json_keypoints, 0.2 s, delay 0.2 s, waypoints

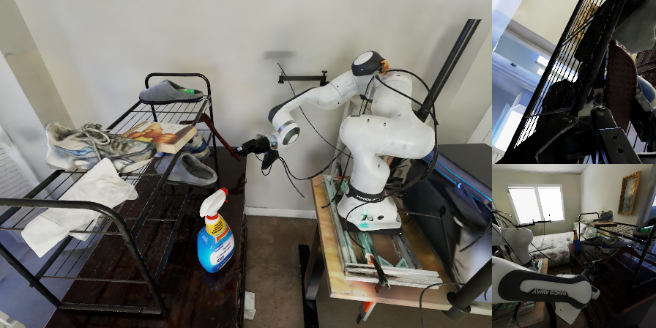R 501 -180 116, 76 65 10, -42 37 83, 21. Camera 352 679 682, 9 -80 -59, -99 -11 0
{"arm": {"points": [410.3, -257.3, 104.6, 509.6, -187.1, 98.9, 492.3, -172.0, 133.2]}}

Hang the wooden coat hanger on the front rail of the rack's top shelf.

{"arm": {"points": [416.3, -260.9, 92.8, 510.0, -185.4, 96.5, 501.5, -178.4, 113.2]}}
